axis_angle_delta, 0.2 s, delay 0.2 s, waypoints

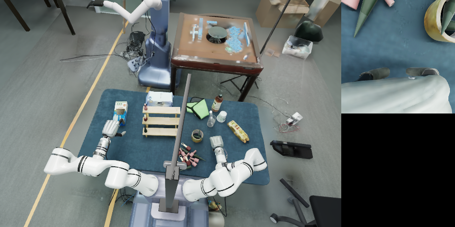R 368 -295 52, 4 5 -100, 98 19 5, 31, tips -3 99 123, -12 128 142, -19 82 91, -37 86 78, -52 84 64. L 323 333 304, 46 -40 -79, 89 23 40, 43, tips -32 89 124, -30 125 156, -7 83 92, 3 93 75, 22 92 73. Camera -185 -1 1327, 54 4 -84, 10 -99 2

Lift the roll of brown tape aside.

right position: 0.2 0.7 -3.5; rotation: -0.80 0.58 0.15 3.7; gripper: 2.9; thumb: 0.0 -0.1 0.1; index: 0.0 0.1 0.0
left position: 0.0 0.0 0.1; rotation: 0.32 -0.03 0.95 0.1; gripper: 4.1
